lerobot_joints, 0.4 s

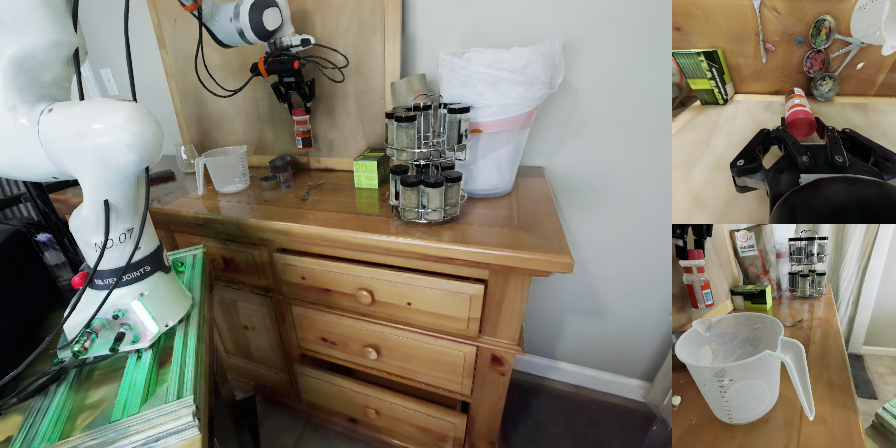R joints 70 8 -25 -116 6 138 -6, 446 465 204, 17 22 -96, -75 66 1, 53. Camera 217 -590 350, 25 85 -46, 94 -32 -10
{"j1.pos": 69.9, "j2.pos": 8.1, "j3.pos": -24.8, "j4.pos": -115.6, "j5.pos": 6.0, "j6.pos": 137.7, "j7.pos": -6.0, "grip.pos": 60}

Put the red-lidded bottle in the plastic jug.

{"j1.pos": 74.9, "j2.pos": -3.7, "j3.pos": -23.4, "j4.pos": -120.4, "j5.pos": -4.5, "j6.pos": 130.8, "j7.pos": 7.4, "grip.pos": 35}
